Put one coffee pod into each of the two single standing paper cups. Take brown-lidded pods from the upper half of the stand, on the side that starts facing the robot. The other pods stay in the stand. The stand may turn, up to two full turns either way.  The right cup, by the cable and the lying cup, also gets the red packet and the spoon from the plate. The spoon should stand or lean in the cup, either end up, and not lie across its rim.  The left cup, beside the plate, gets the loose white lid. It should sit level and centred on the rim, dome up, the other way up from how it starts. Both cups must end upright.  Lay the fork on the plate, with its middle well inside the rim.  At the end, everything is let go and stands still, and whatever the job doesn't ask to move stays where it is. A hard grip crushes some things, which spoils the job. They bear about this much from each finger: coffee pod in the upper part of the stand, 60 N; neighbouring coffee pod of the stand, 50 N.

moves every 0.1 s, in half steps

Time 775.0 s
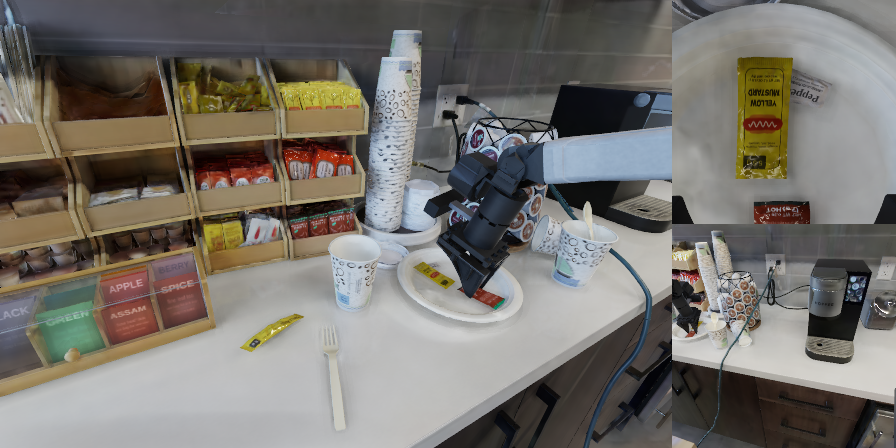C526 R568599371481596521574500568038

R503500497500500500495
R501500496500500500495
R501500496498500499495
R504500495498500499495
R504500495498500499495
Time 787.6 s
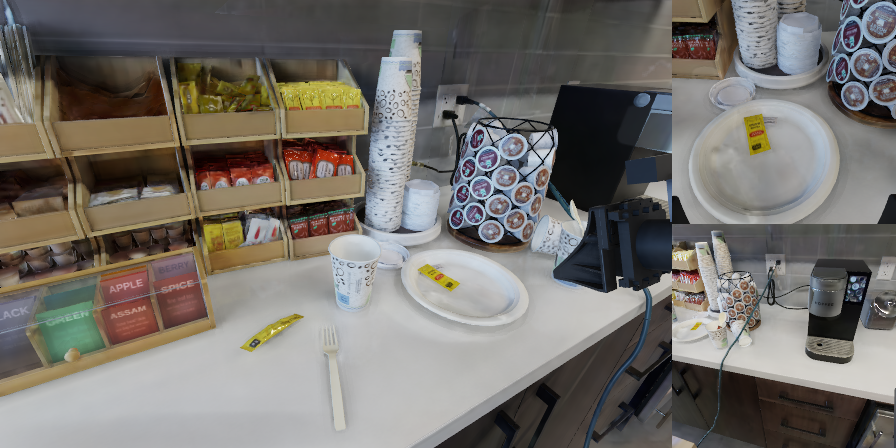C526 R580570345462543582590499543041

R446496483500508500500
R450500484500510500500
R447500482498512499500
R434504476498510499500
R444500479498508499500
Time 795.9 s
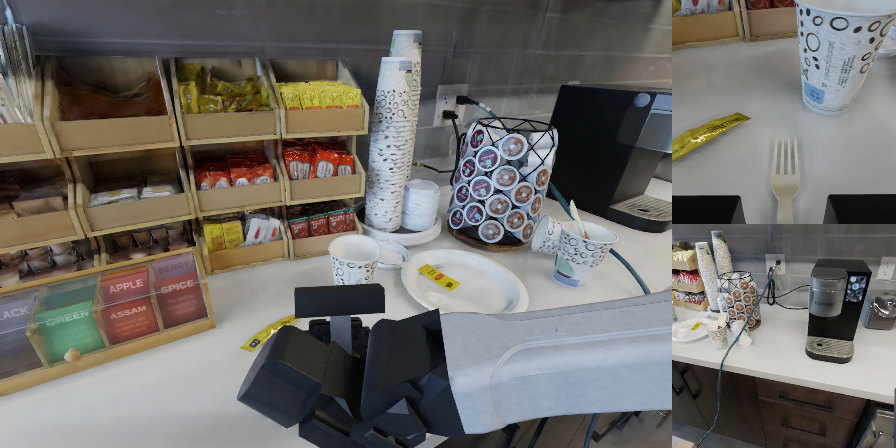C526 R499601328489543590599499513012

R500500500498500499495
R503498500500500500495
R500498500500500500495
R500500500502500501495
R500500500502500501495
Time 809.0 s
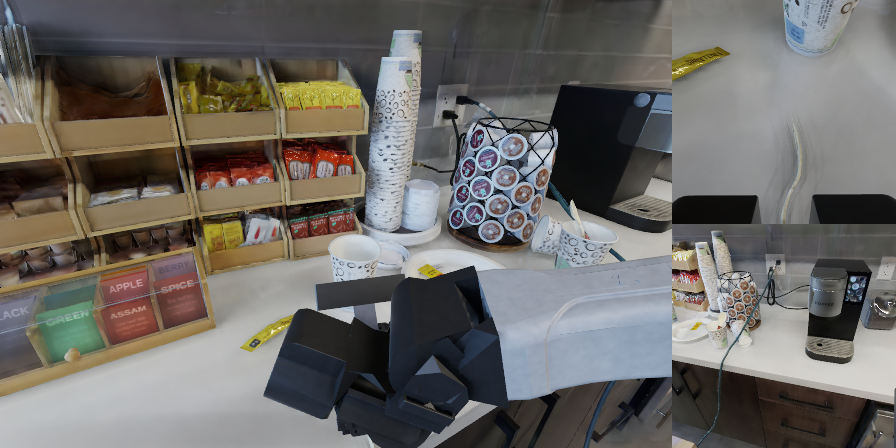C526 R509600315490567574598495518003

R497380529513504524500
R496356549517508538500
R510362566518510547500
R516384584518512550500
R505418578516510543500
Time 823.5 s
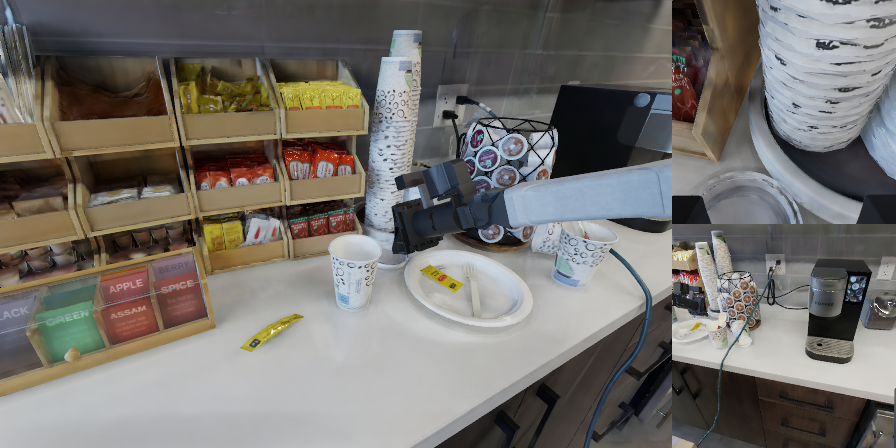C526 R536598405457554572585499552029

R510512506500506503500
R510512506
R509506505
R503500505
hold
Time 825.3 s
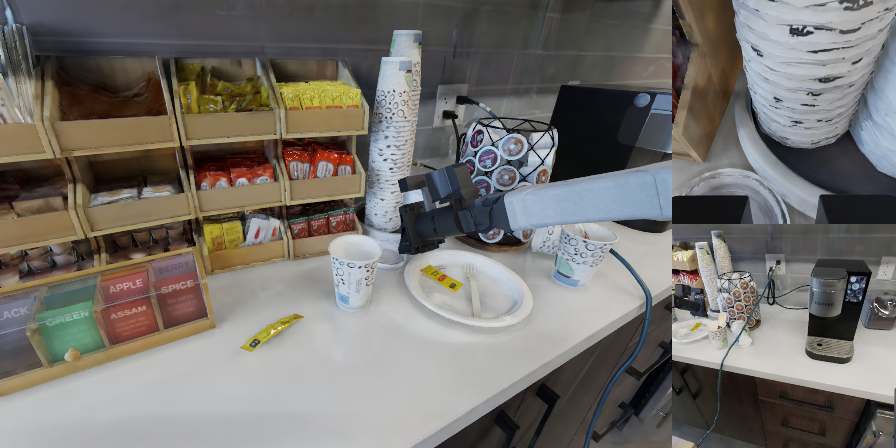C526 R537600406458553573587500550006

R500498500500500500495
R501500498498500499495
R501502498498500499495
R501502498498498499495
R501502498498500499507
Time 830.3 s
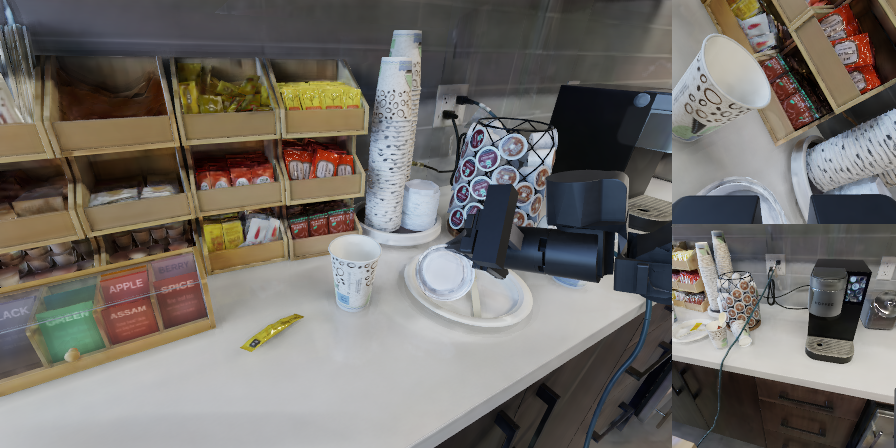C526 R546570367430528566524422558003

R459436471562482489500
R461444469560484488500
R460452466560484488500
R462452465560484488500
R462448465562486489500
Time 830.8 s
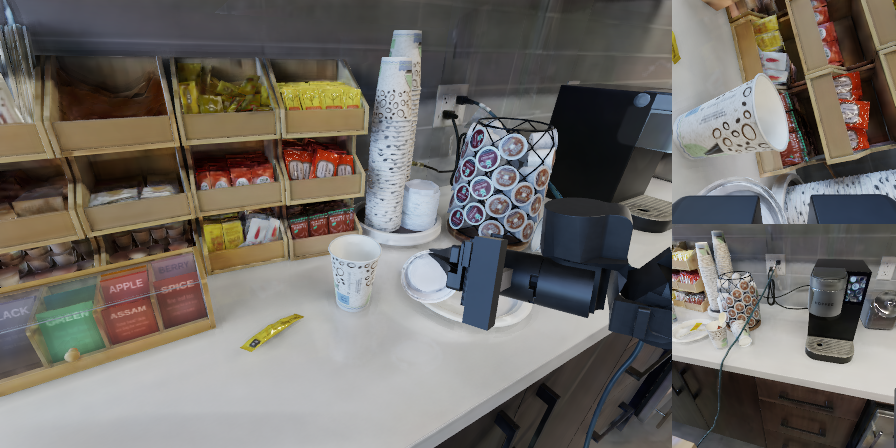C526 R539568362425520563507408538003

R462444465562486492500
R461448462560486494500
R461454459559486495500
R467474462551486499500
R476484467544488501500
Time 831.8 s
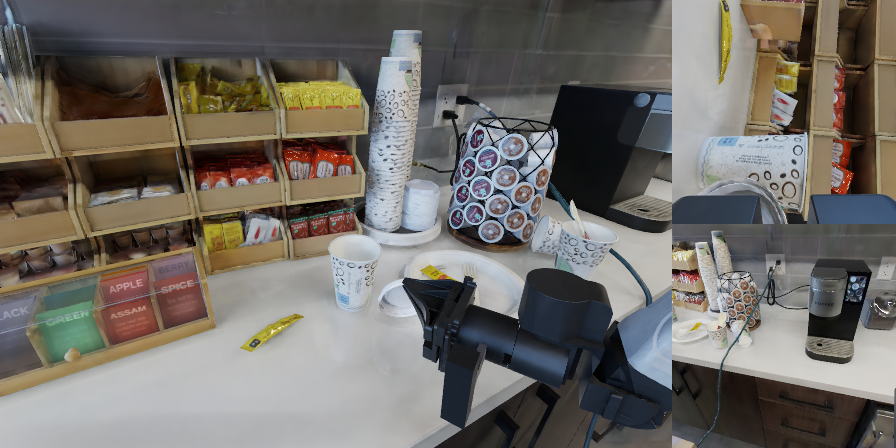C526 R527574353418510556487401499003

R490466484517494511500
R490474484515492510500
R489474485515492510500
R487472484515492510500
R489466485514492512500
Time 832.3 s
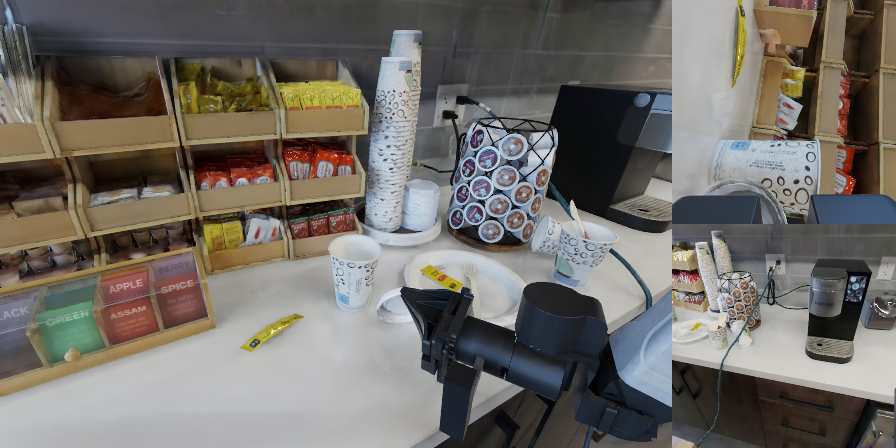C526 R526578351417509555485401495003

R488458487512494513500
R489454488511494515500
R491454489511494515500
R491454489510494513500
R491454489510496513500
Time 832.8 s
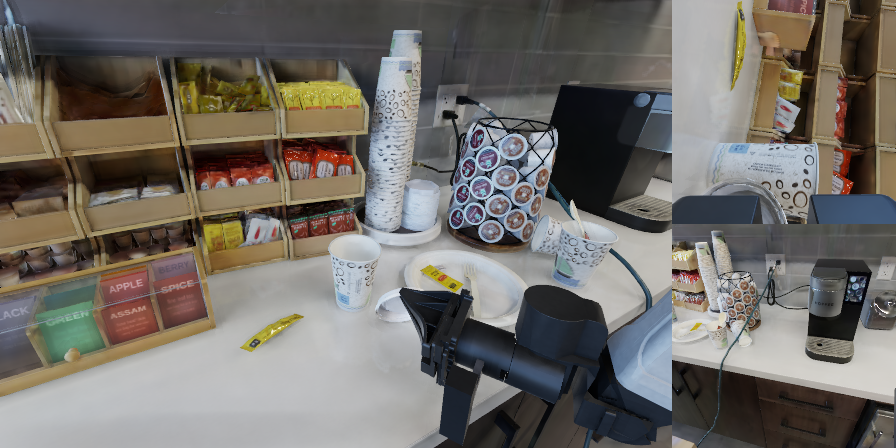C526 R526577351416507554487401493003

R492458491508496512500
R494464495507498511500
R497472497505498507500
R499480502
R500486503
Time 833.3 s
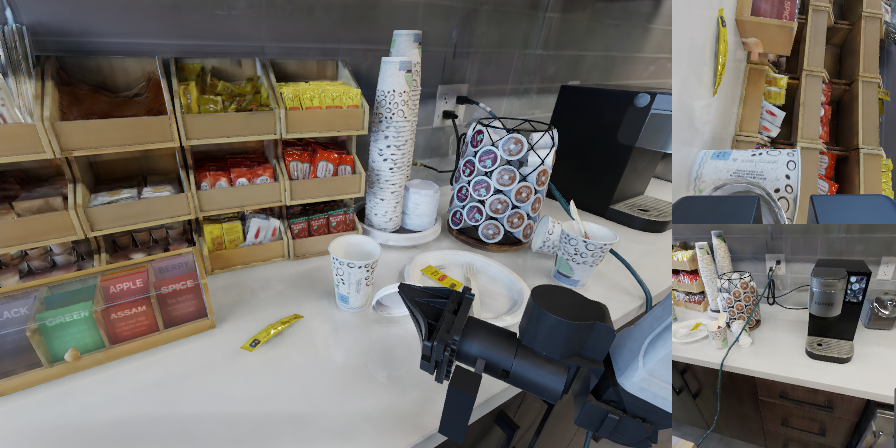C526 R525574350415503553490401490003

R500488503
R500488503
R500488503
R500492503
hold
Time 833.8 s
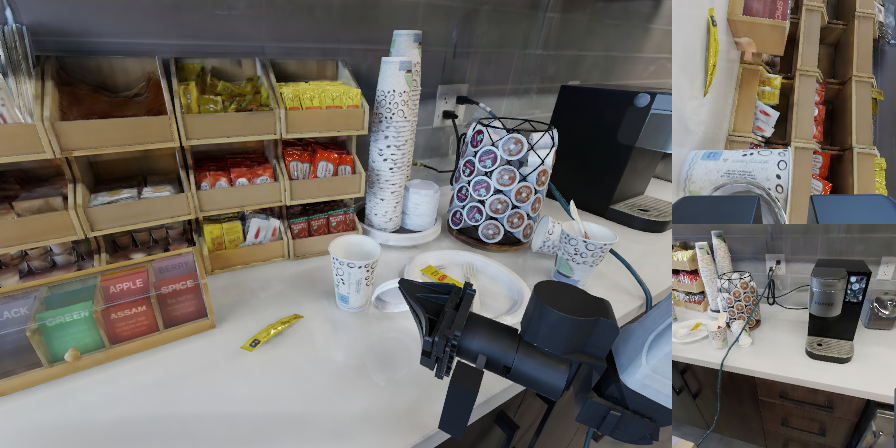C526 R525572350415501553492401489003

R502504501
R502506501
R502506501
R500506500
R500506500
R500506500
R502506501
R500506500
R500504500
hold
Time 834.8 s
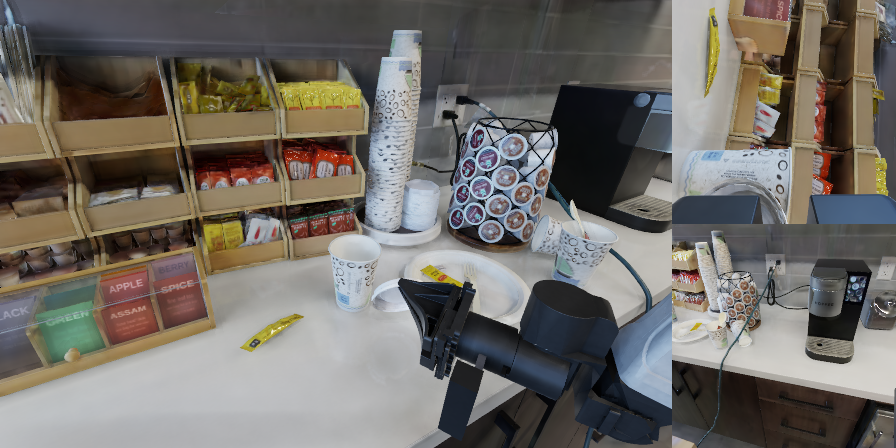C526 R525572350415502553491401489003

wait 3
R500510500500500503500
R500520500503500505500
R503536497500502506500
R505552497
R510558488492502501514
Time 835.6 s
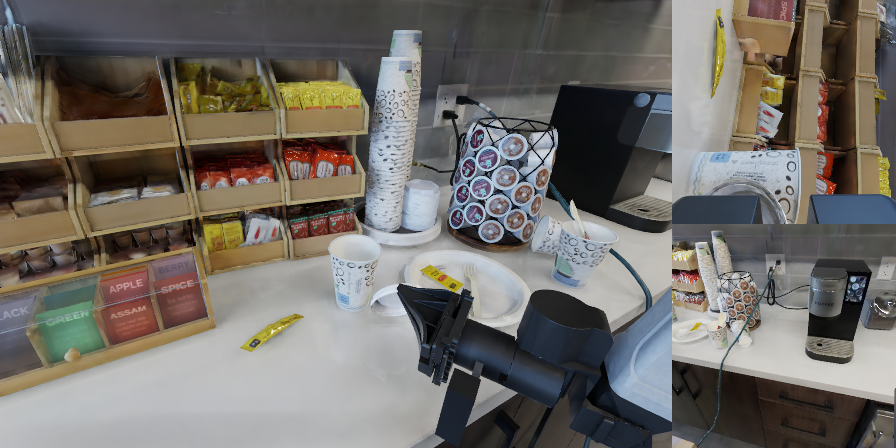C526 R525576350415501553492401489005

R512550479486502501500
R511536475477502502508
R511536475469502503500
R510532479463504500511
R511522483462506502512
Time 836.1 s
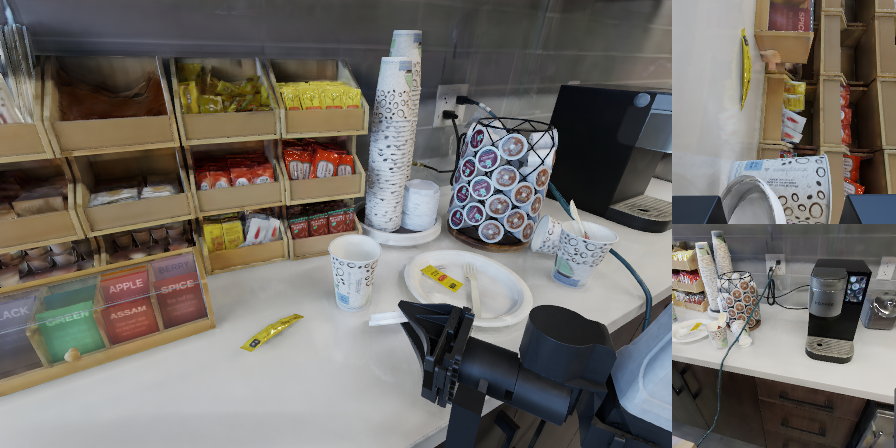C526 R525581346415508552492400502025

R513520485457506501512
R513528482456506499500
R514540483454508495508
R515546482453508494505
R517548480451510493508
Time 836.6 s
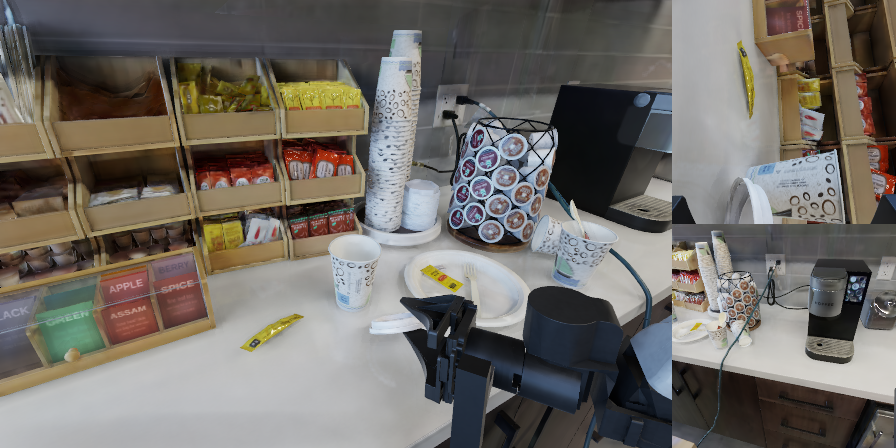C526 R525582344416518551494403525038

R517544480451510493505
R515540479451512496508
R514538480451514496505
R511534481452514498507
R510526482452516501500
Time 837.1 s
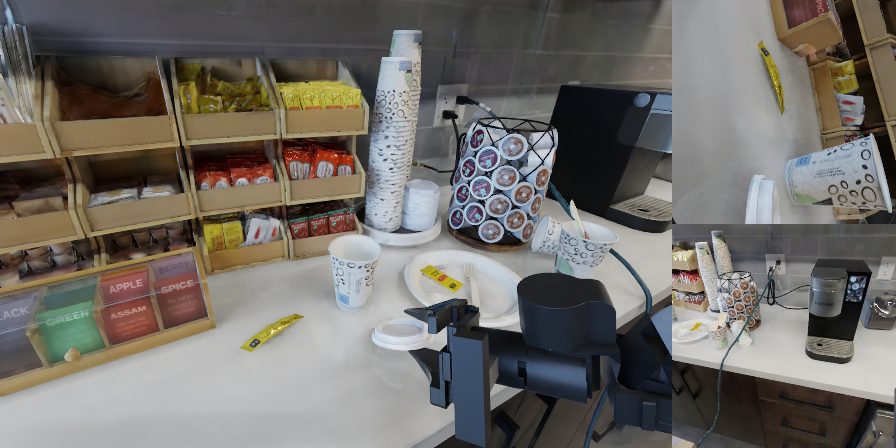C526 R528588340419533549494413550049

R510520482452518504506
R510518482452518504500
R510520482452520504507
R508520481452520504500
R510520482451522506506
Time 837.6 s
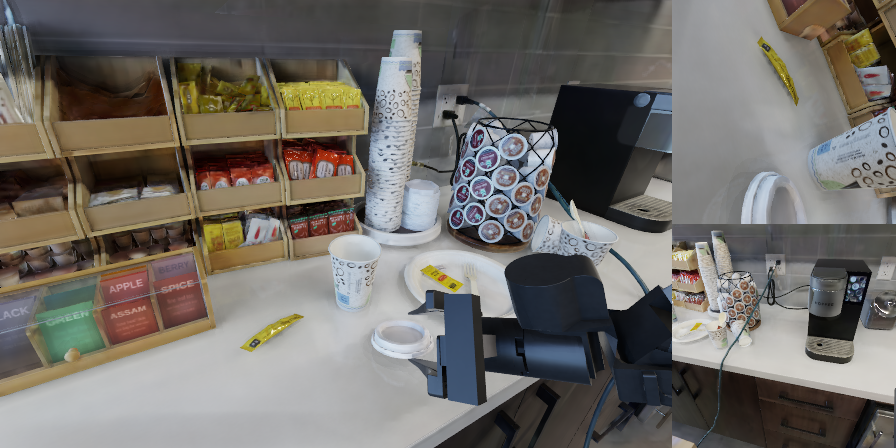C526 R529590337423544547503429571058

R510518482451522506500
R513514482450524507507
R514510480450526510505
R515508479448528511508
R515506482448530511505
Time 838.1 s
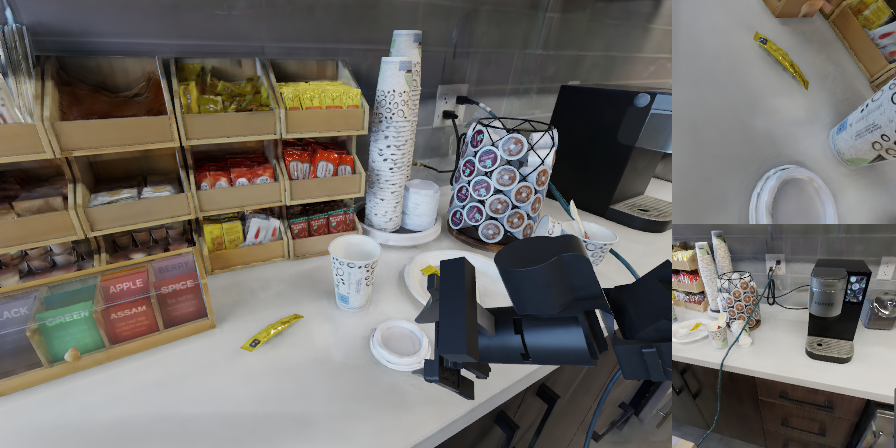C526 R530592333427553544517451586069

R514502486450530516506
R515496489452530520500
R525492495457530524500
R531488500460528526500
R527494499470522520500
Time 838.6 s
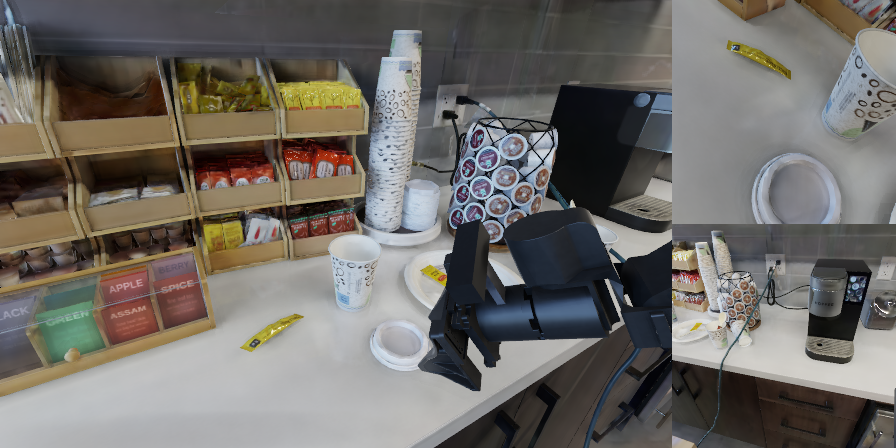C526 R533589332428554544535474590072

R531502497473518516500
R528510495476516513500
R528510495477514512500
R523506498480512512500
R520502501483512511500
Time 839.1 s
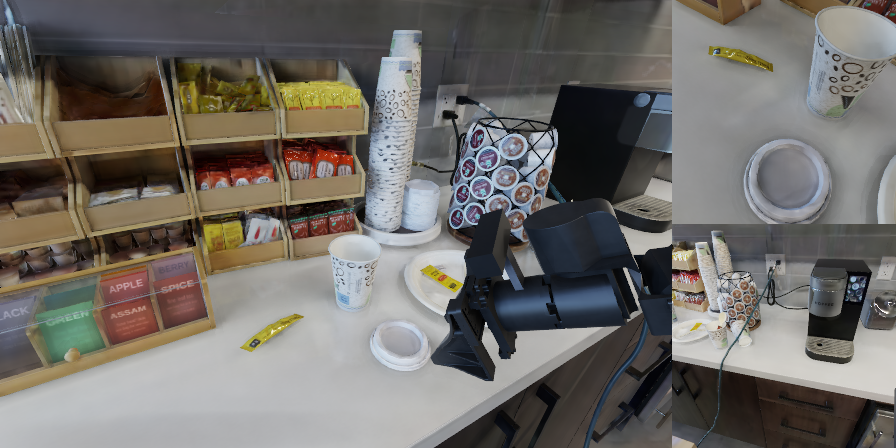C526 R538588332428554544546489588072

R521502500484512510500
R523504498484512510500
R521506497485510508500
R517508496489508507500
R511508493490504505500
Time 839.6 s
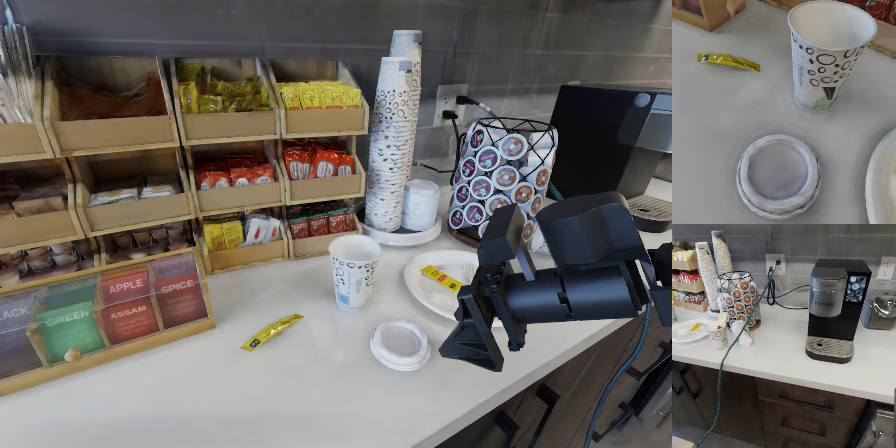C526 R541588333429554545551497586072

R506508492493502502500
R504506495495502503500
R505506497
R505506497
R505506497
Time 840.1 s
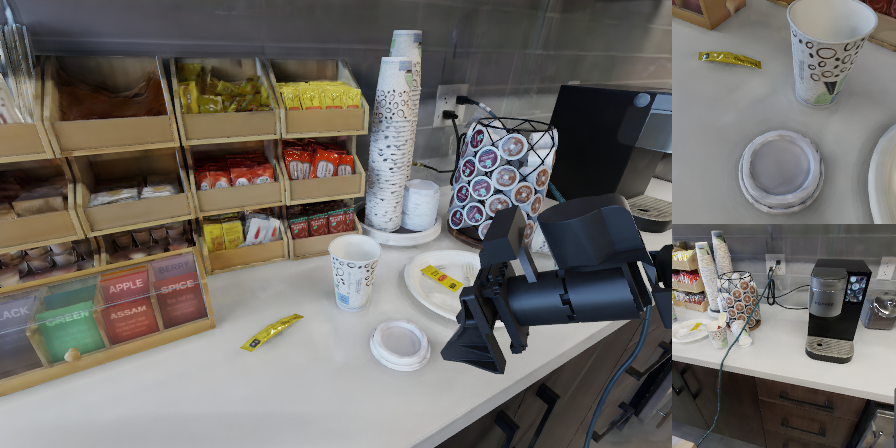C526 R541588332429555544552499585072

hold
hold
R496496502
R496496502
hold
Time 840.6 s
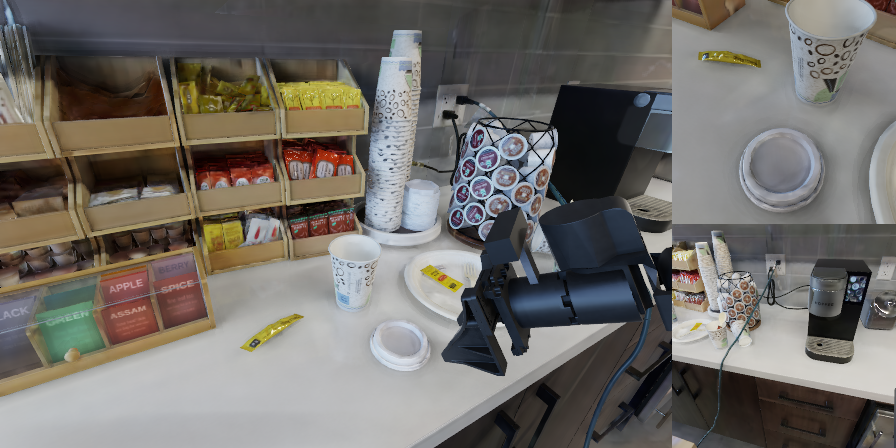C526 R541589332428554544552500585072

hold
hold
hold
R485504508506500508500
R470508517513502516500
R467530517511502515500
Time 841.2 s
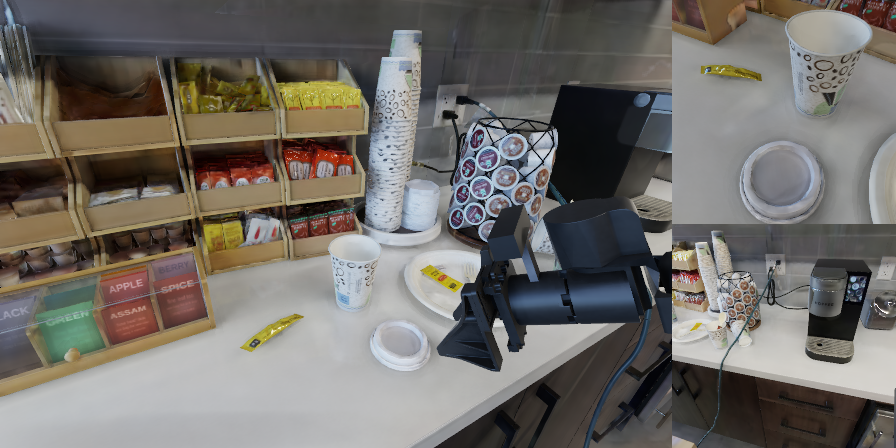C526 R539587333425548546552500585072

R471552512508502509500
R484564507
R490550502
R485536506
R481528507501502498500
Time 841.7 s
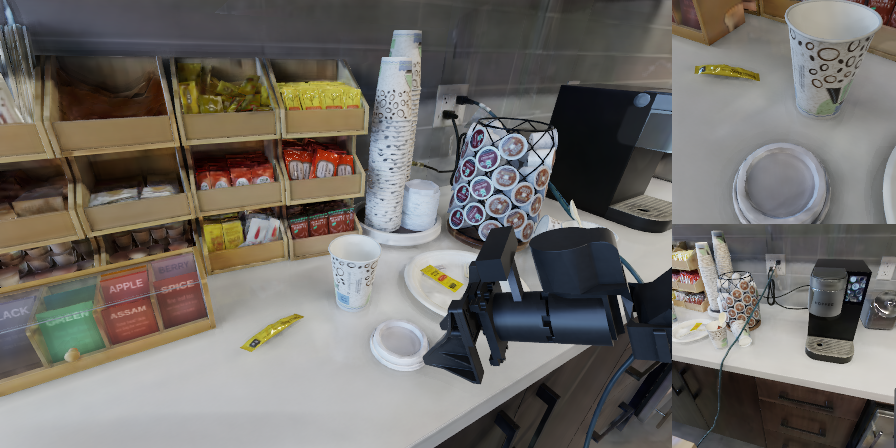C526 R536594335424545547553500585072

R481532507
R481530507
R478520510
R474512512
R473508514
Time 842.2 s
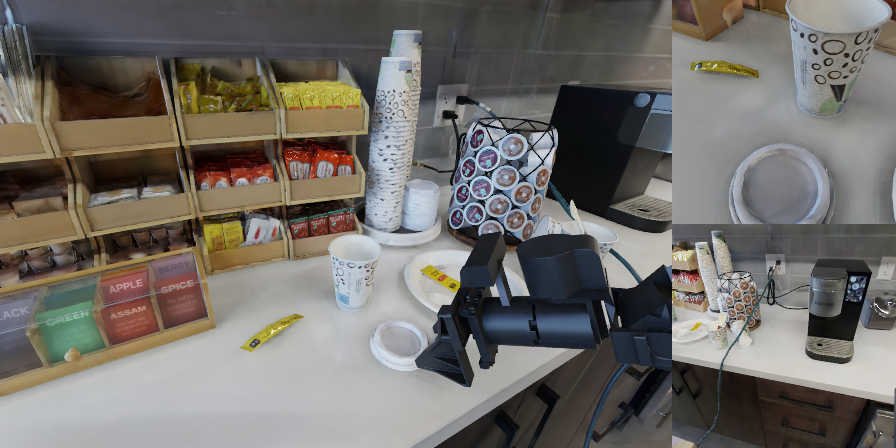C526 R534596336424545547553500585072

R477512512
R485518506
R492524501498502493500
R494524500498502493500
R494524500498502493500
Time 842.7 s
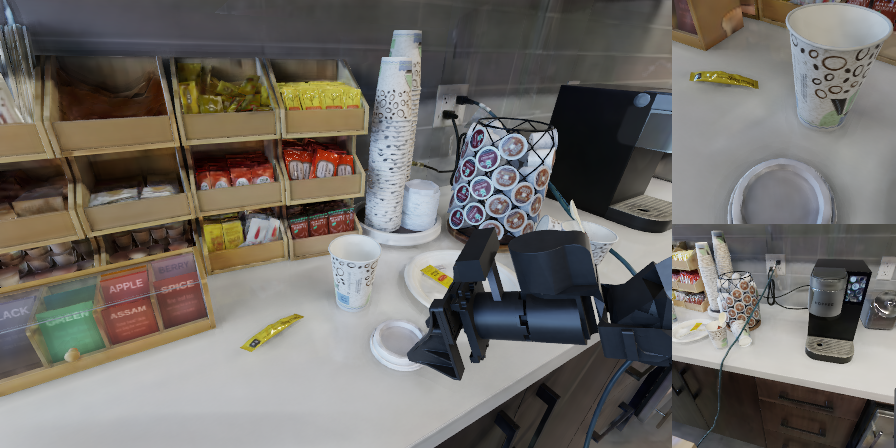C526 R531596338424544548553499585072

R497522497498500493500
R503516497498500493500
R504510498
hold
hold
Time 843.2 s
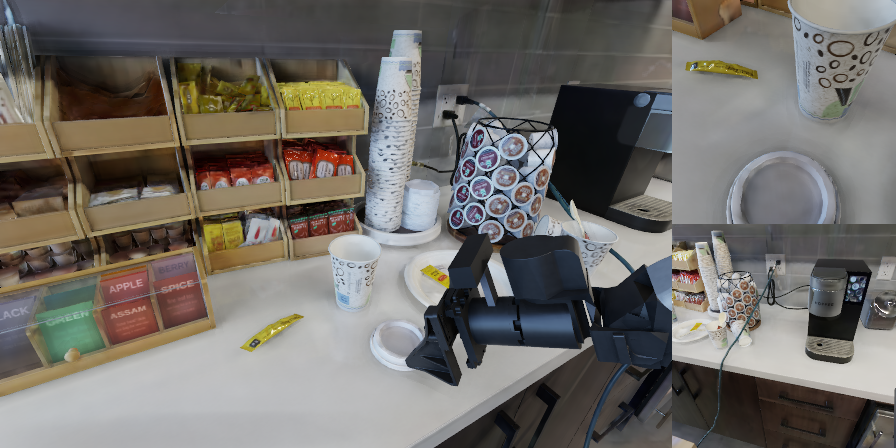C526 R532598337425546547553499585072

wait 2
R497500503
R493500505
R490500505
R490498505
R492498506
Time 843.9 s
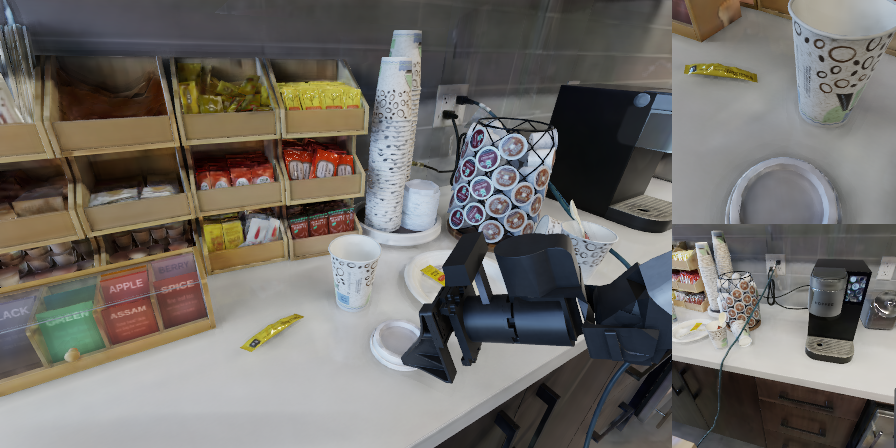C526 R530598338425546548553499585072

R492500506
R495500503
hold
hold
hold
R501502498500500500495
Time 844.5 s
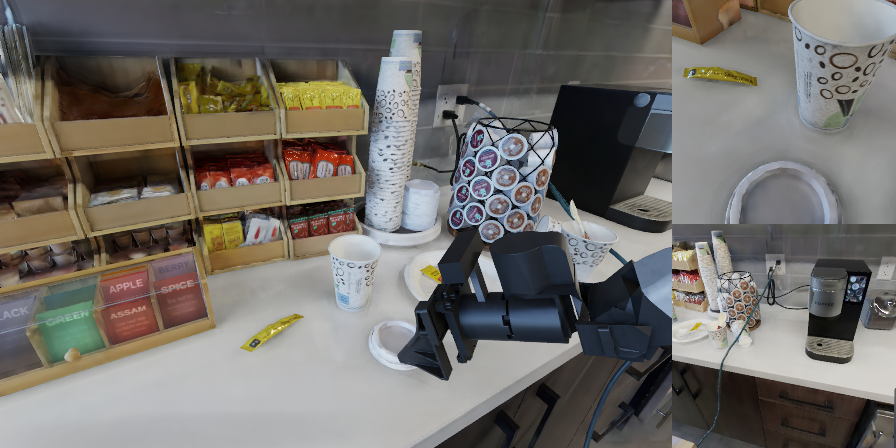C526 R529598339425546548553499585072

R501502498500500500495
R501502498500500500495
R503502500500500500495
R503502500500500500495
R501502498500500500495
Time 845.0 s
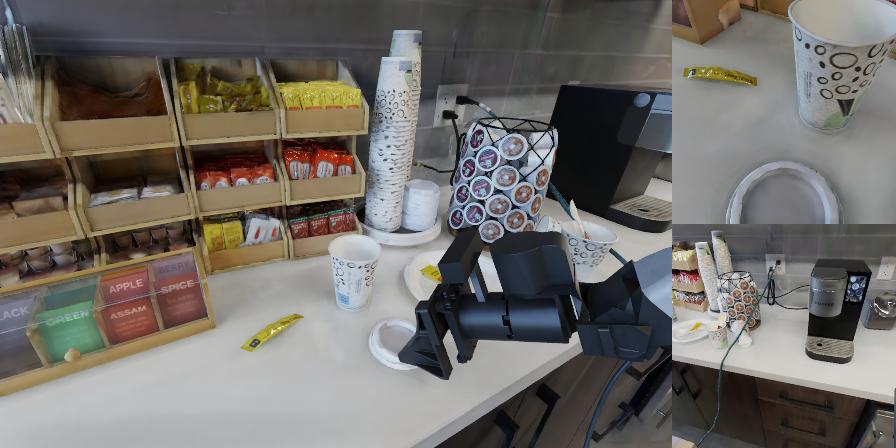C526 R529598339425546548553499585070

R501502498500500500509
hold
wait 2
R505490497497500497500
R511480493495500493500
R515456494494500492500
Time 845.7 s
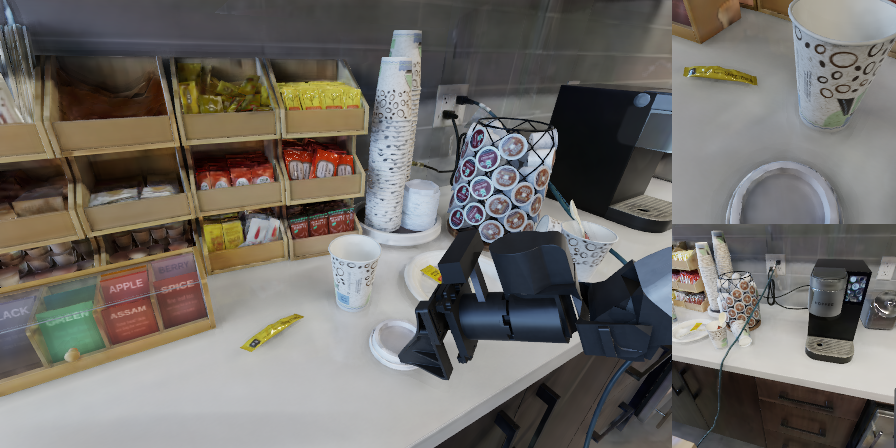C526 R530598338426548547553499585071

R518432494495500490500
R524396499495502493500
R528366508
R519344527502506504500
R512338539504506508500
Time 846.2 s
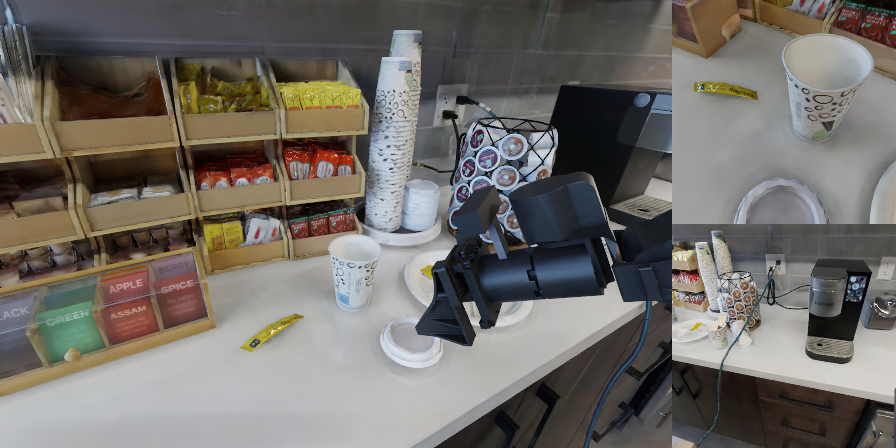C526 R533580339428551547554499584067

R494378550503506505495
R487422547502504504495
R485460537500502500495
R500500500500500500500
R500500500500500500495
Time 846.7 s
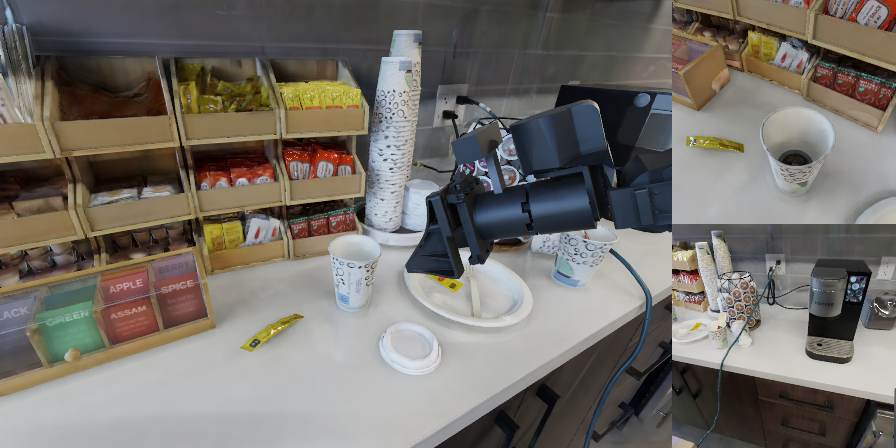C526 R529566346427545552557499582062

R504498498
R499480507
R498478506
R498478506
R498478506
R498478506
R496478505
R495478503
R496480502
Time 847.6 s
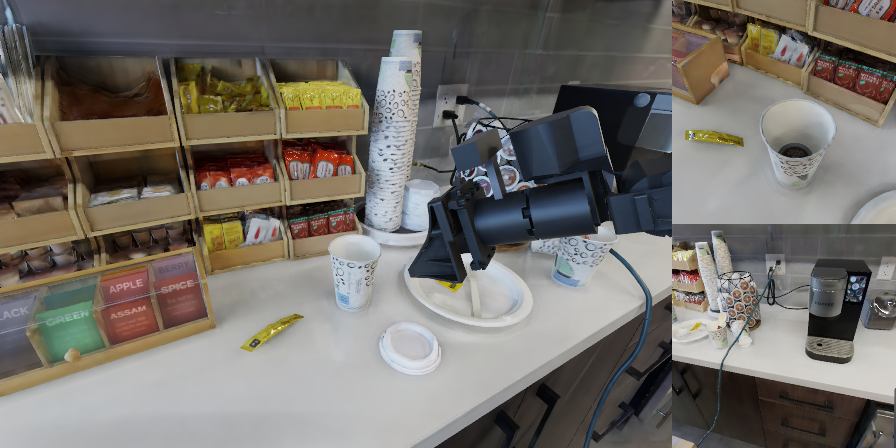C526 R530567346427546551557499582056

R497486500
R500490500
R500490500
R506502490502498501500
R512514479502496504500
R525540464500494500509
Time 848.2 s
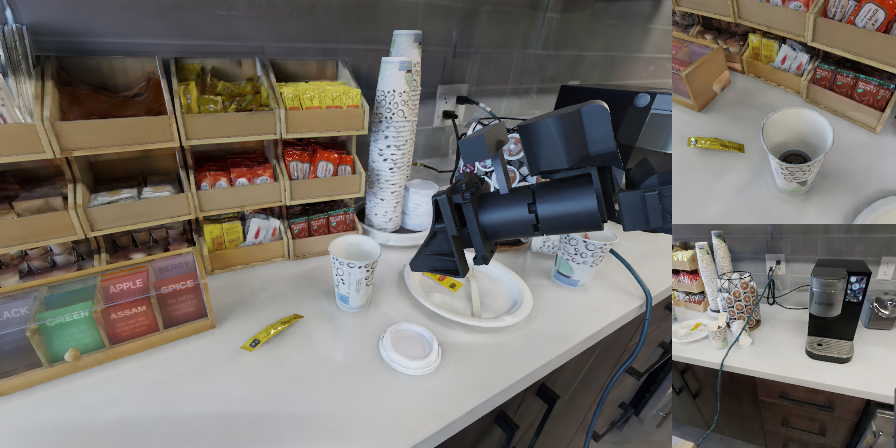C526 R531565345426543552557499582059

R537570453497494495509
R537582447495492490505
R534580447493492489505
R529566451494492492505
R524550460497492495500
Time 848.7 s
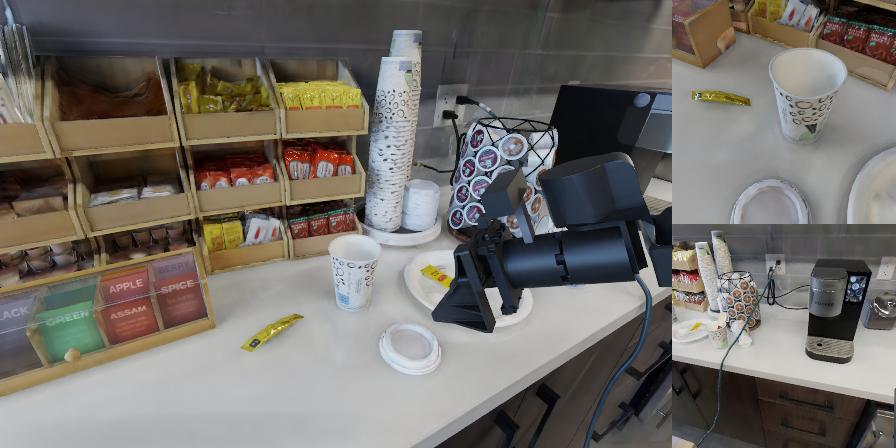C526 R538578337428550548555499583071

R520540467498494496500
R516536469498494496500
R511530475497494497500
R512530476498496496500
R512530479498496496500
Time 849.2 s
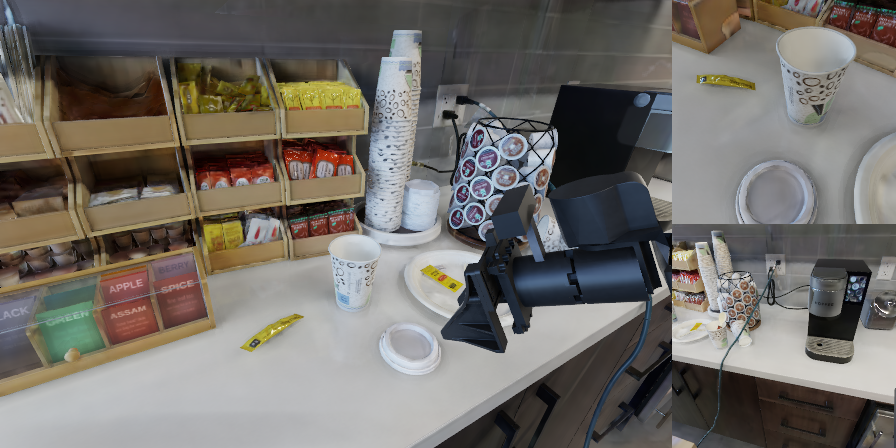C526 R541582334428550547554499584071

R514532478498496496500
R515532479497496495500
R515532479497496495500
R514530478497496495500
R512526479498496496500
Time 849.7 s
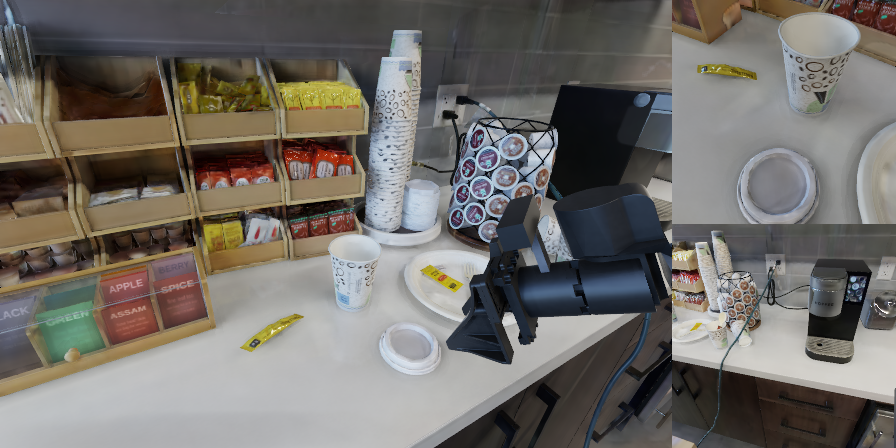C526 R542584332428552546554499584071

R510524482498496496500
R507520485
R506518487
R506518487
R506518487
